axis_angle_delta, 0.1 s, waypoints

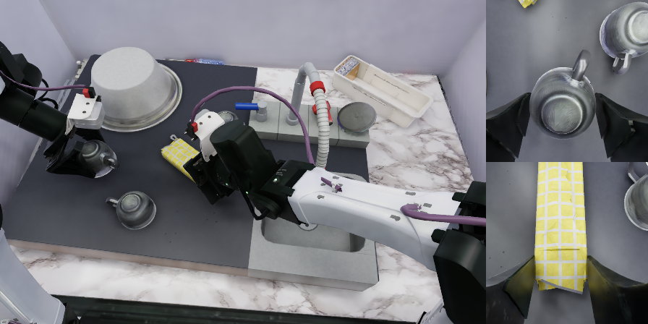R 323 76 122, 54 61 -58, 75 -66 0, 58. L 346 313 156, -2 -65 -76, -100 -5 7, 71. Camera 3 1 695, 52 1 -85, 1 -100 0

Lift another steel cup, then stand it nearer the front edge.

right position: -0.8 -0.2 1.9; rotation: -0.16 0.14 0.98 0.5; gripper: 1.6
left position: 0.1 -0.6 1.4; rotation: 0.31 -0.95 -0.02 3.1; gripper: 3.0
